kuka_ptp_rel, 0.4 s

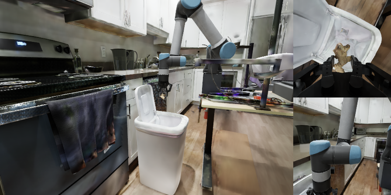R joints -154 -48 130 -172 -90 96, 337 317 -150, 1 0 -100, -94 -34 -1, 40. Camera 40 1386 87, 37 -90 -23, -93 -37 -1

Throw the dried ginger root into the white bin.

PTP_REL {A1 1.11, A2 14.43, A3 -5.21, A4 -9.17, A5 -0.36, A6 14.90}
GRIP(0.4)
